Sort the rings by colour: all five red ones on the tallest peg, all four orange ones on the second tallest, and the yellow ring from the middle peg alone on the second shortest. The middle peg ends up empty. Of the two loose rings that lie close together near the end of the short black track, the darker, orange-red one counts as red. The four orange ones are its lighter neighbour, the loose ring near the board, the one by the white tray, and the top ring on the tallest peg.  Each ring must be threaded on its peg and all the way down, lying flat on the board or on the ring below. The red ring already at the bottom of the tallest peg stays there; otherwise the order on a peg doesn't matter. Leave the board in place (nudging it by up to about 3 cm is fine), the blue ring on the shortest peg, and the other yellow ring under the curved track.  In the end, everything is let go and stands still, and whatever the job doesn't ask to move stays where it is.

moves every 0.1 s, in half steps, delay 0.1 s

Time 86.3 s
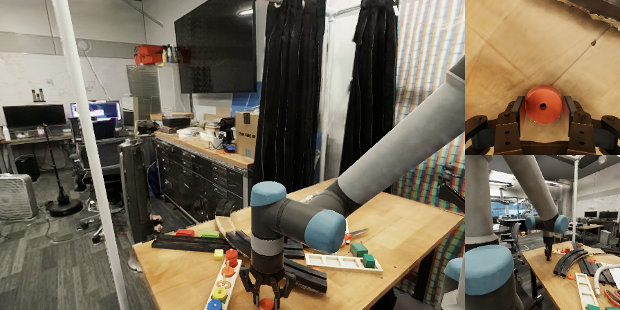C515 R521630370501600500597499478035

R500456500
R500454500
R500452500
R500462500
R500462500
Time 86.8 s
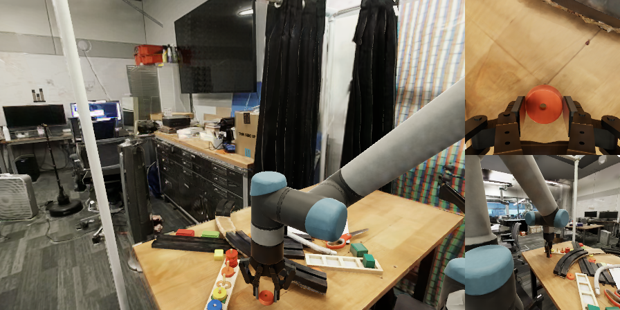C515 R521623370500600500597500478035

R500462500
R500458500
R500454500
R500452500
R500452500
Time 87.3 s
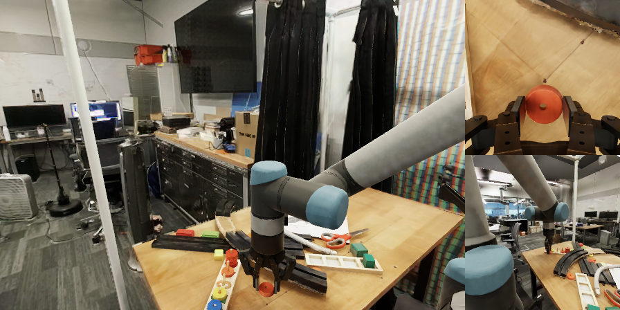C515 R521617370500600500597500478035

R500462500
R500474500
R500486500
R500494500
hold
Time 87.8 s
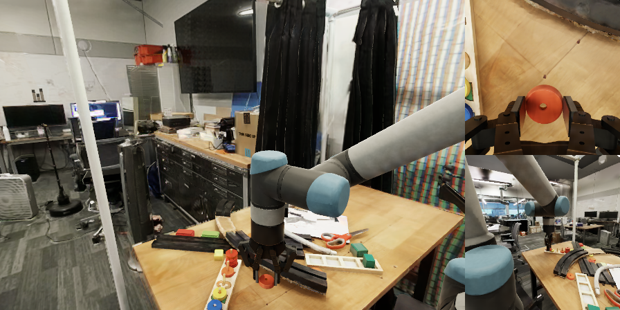C515 R521612370500600500597500478035

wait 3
R485498515
R449494551
R404492599
R364498640
R348508658
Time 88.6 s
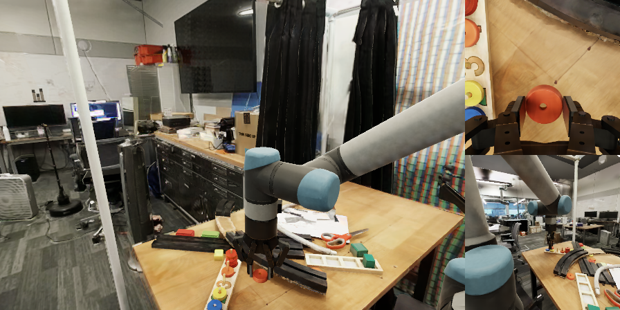C515 R513611377500600500597500478035

R366514642
R406516603
R444516565
R471512535
R486510517
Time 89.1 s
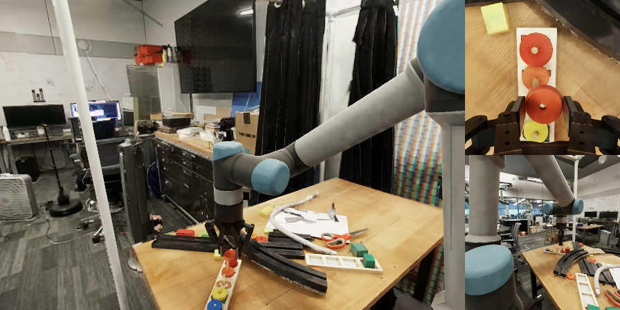C515 R497612394500600500597500478035

R495508508
R500506504
R502506502
R502504502
hold
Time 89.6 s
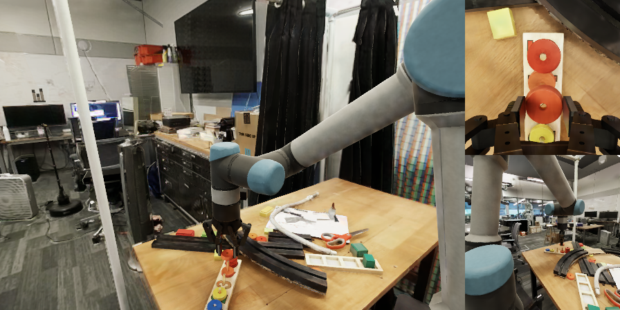C515 R496612395500600500597500478035

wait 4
R500508500
R502516502
R502522504
R502526502
R502526500
